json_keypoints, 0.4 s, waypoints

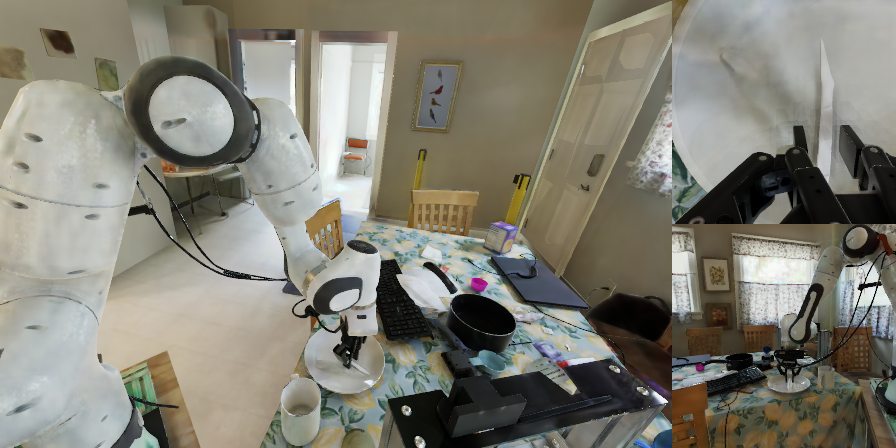R 493 -75 32, 0 1 -100, 98 19 0, 30. Camera 101 -419 650, 61 68 -40, 76 -65 5
{"arm": {"points": [492.3, -76.1, 151.6, 467.8, -80.0, 31.5, 517.4, -70.5, 31.7]}}

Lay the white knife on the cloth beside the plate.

{"arm": {"points": [496.2, -78.2, 145.7, 472.2, -83.1, 25.7, 520.9, -73.2, 25.8]}}
